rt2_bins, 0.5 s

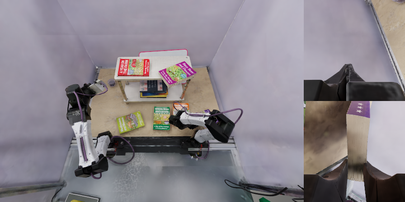R 125 -340 85, 42 -74 -53, 24 -47 85, 23. L 246 401 353, 90 22 -37, -23 -50 -84, 0. Camera -176 -3 952, 49 1 -87, 0 -100 -1

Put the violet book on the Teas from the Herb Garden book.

0 127 128 128 129 129 128 255 128 128 128 128 128 128 255
